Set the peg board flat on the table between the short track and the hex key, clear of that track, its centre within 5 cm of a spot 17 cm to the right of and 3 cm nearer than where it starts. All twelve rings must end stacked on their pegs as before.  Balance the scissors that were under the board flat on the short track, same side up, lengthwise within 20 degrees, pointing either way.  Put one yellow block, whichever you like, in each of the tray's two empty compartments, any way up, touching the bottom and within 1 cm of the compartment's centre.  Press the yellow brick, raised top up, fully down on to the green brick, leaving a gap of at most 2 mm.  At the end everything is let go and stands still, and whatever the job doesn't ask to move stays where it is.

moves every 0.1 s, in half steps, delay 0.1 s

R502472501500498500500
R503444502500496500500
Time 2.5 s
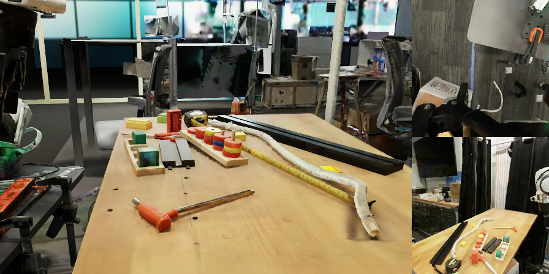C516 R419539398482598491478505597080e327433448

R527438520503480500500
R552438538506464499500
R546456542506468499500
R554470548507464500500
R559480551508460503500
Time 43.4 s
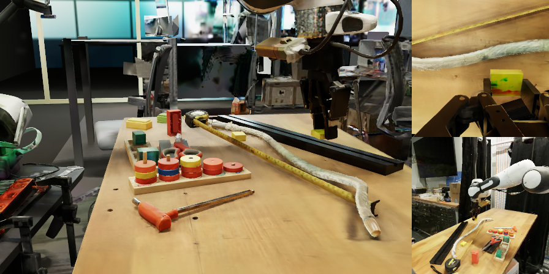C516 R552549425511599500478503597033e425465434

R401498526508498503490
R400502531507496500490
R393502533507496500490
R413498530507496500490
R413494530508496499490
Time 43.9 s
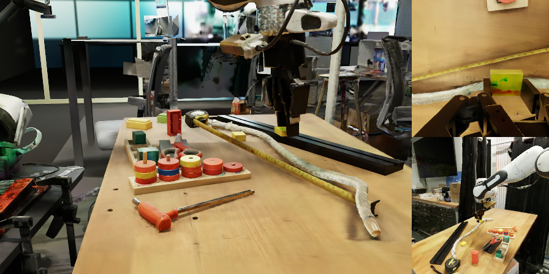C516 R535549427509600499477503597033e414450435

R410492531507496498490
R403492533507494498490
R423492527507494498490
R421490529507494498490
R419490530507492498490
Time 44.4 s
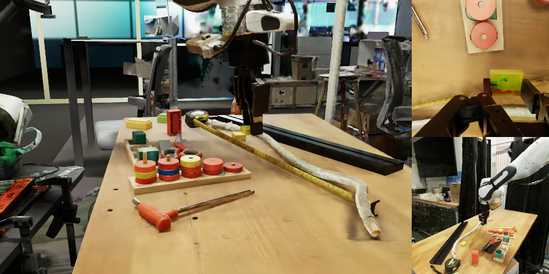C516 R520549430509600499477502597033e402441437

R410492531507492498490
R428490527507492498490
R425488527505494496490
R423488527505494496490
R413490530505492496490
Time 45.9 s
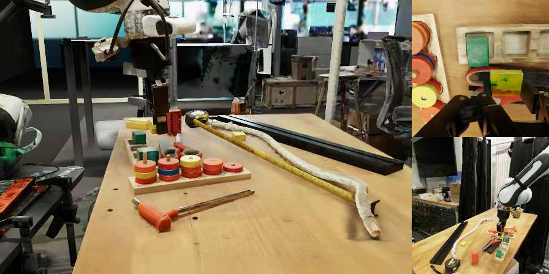C516 R475551437508600502474501597033e368427447

R478498523504494495490
R489502522504492495490
R497506520504492495490
R503506520502494497490
R506506519502494497490
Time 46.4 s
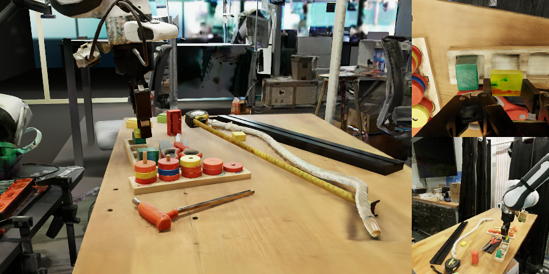C516 R468554438508600501473501596033e362427449

R509504519502494497490
R509504519504494495490
R510502520504494495490
R513498519504494495490
R517492517502494497490
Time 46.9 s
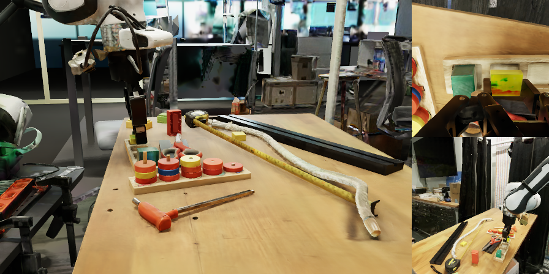C516 R466557439508600501473501596033e362427449

R520490517504494498490
R520488517504494498490
R520488517504494498490
R519488514502494497490
R517490510
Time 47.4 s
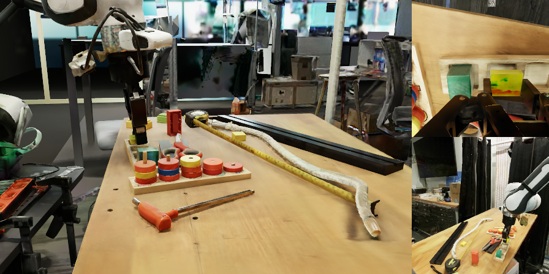C516 R466557440509600502472501596033e362427449

R512492504
R507498500
hold
R500504497
R498504496
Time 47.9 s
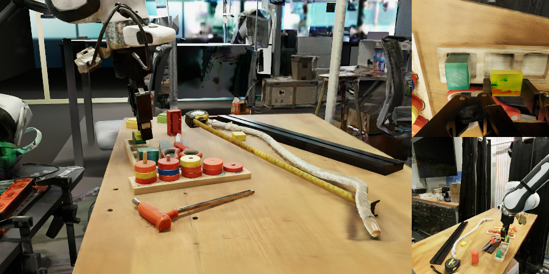C516 R468555441511599503470501595033e362427449

R498504496
R498504496
R498504499
hold
hold
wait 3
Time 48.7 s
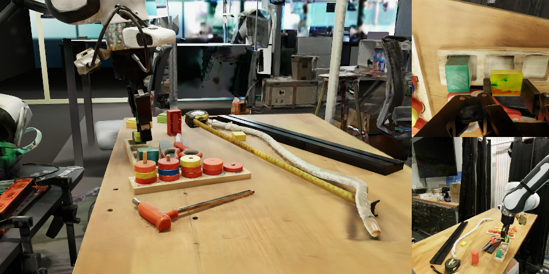C516 R468556441510599503470500595033e363427449

hold
R503512500
R503524500
R504532498
R507530498
R507526498
R508524496
R507520498
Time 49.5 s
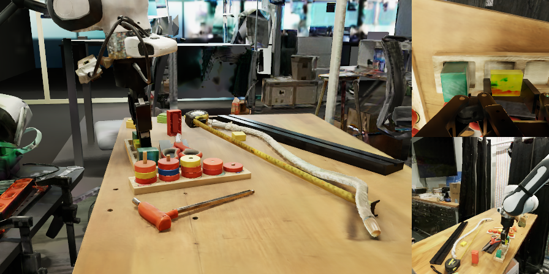C516 R468560441508600504470499596033e367427448

R507522498
R507522498
R505520496
R505514496
R504508495
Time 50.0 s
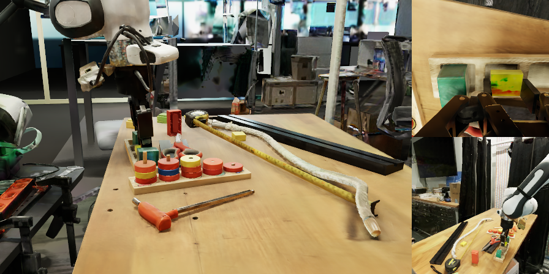C516 R468563441508600504471499596033e370428447

R504504495
R504502495
R504502495
R501504496
R497504498
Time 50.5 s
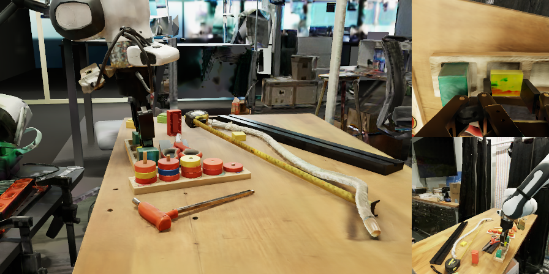C516 R469564441509600504471499596033e370428447

R494504498
R496502499
hold
hold
hold
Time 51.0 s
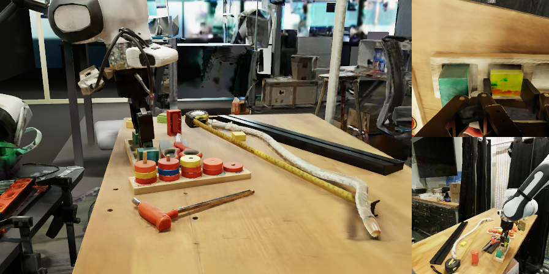C516 R469564441510599503470500595033e371428447

R498498499500502500514
R498498499500502500511
R498498499500502500511
R498498499500502500505
hold
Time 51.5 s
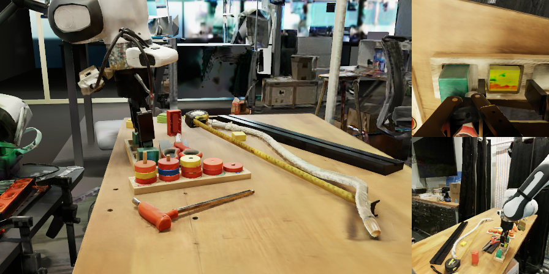C516 R469564441510599503470500595044e370428447

hold
hold
hold
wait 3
R498470499
R498444499
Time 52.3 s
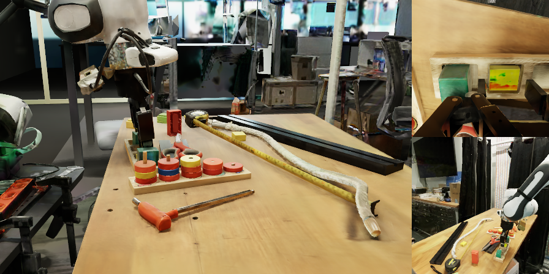C516 R469564441510599503471500596044e370428447

R517418517500502503500
R535400533501504506500
R558418553500504507500
R572444568501504508500
R575474573501504508500
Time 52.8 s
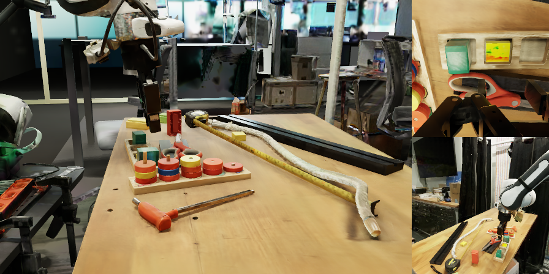C516 R475549445511599501473502596044e365427449

R580496574503502510500
R585508573503502512500
R588514572503502512500
R593516573503504512500
R593516576503504512500
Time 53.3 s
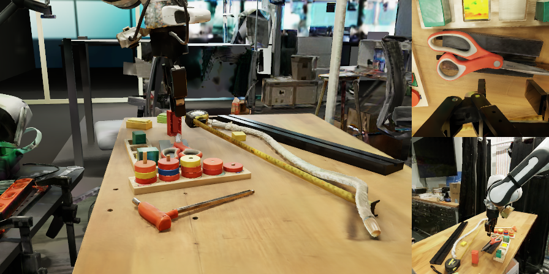C516 R486546455509600500475503597044e373428449

R591516575503504512500
R593516576503504512500
R593516576503504512500
R591516575503504512500
R588516572503504512500
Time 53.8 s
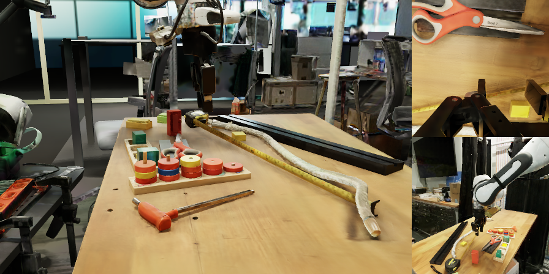C516 R500546466507600499479502598044e387432447

R582518568503502512500
R572518561502502511500
R561518552502502511500
R551518545502502511500
R543518536501500508500
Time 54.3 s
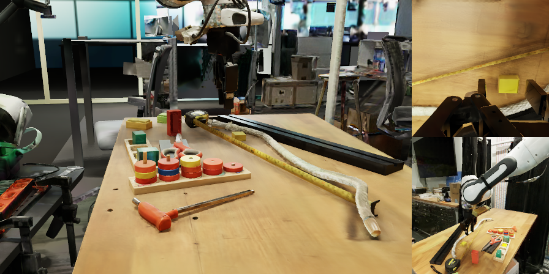C516 R511546475504600500481501598044e399438447

R536516532501500508500
R530516530501500508500
R527516527501500508500
R526516529500500507500
R524516528500500507500
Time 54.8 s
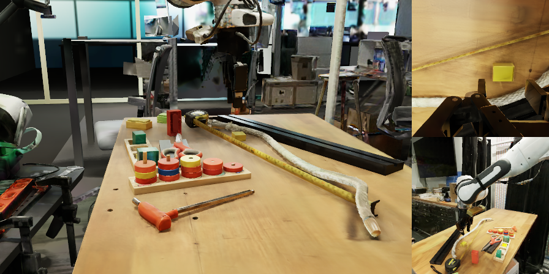C516 R516546479503600500482501598044e404441448

R521518525500500507500
R517518520500500507500
R514518515500498507500
R511518513500498507500
R508516513500498507500
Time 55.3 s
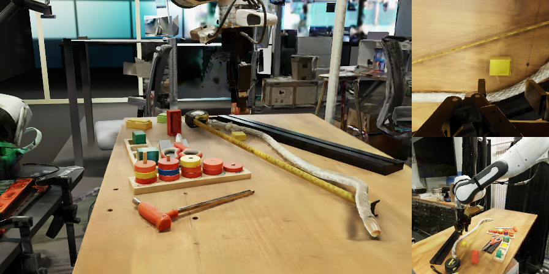C516 R518547480503600500482501598044e406443448

R506516512500498507500
R506516512500498507500
R507516510
R507512508
R505506504
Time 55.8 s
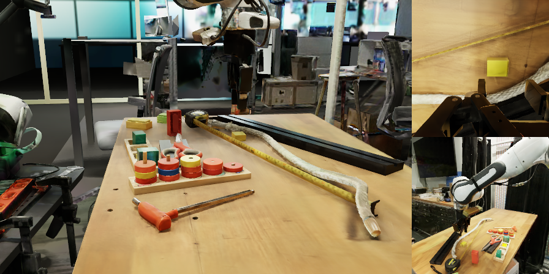C516 R519549482500600500482500598044e408444449

hold
R500496497
R497496498
R497496498
R496498499
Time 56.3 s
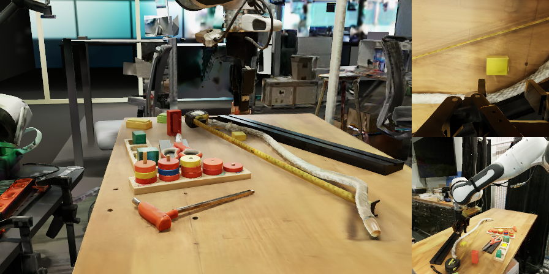C516 R520549482500600500482500598044e410445449

R496498499
R496498499
R496498499
R496498499
R496498499
R496498499
R496498499
R496498499
R494498498
R494500498
R496500499
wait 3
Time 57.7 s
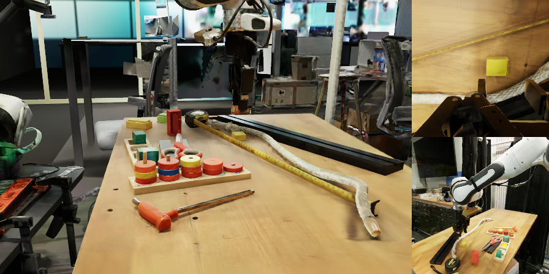C516 R519549482500600499481501598044e409445449

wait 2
R500528500
R500550500
R502556501
R508560503
R512558507
R515554506
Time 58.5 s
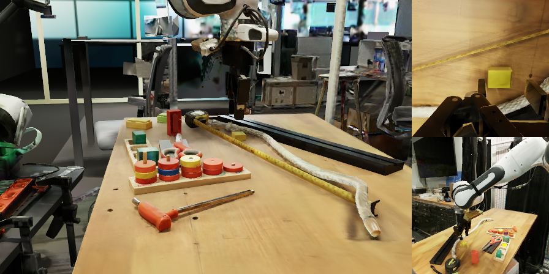C516 R517555481498600499481500598044e410446449

R517550507
R518542506
R518534506
R518530506
R518530506
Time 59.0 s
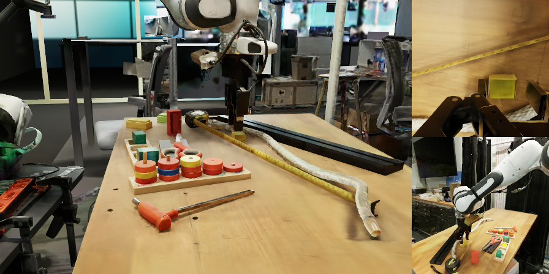C516 R516561481498600500481500598044e412447449

R517530507
R517532507
R517528507
R518522506
R518518506
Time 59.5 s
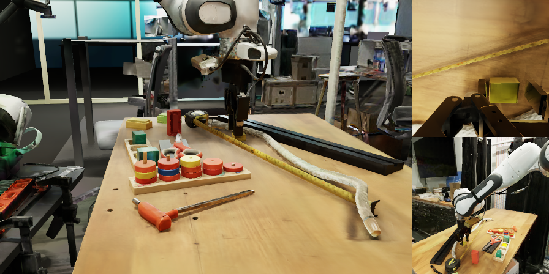C516 R516564481498600500481500598044e413448449

R518514506
R517514507
R517514507
R515512506
R512508504
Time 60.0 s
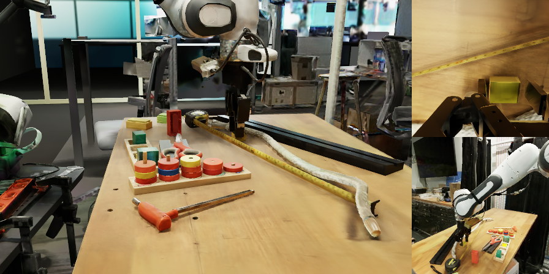C516 R517565482499600500480500598044e413449449

R510504503
R509498502
R506496502
R504496501
hold
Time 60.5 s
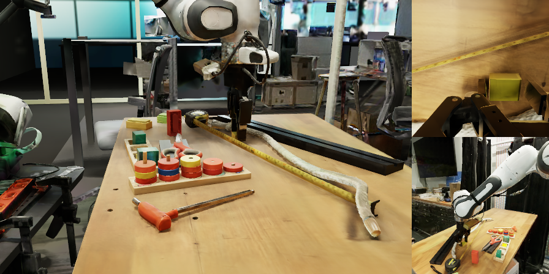C516 R519566482500600500481500598044e414450449

hold
hold
R496502499
R496500499
R496500499
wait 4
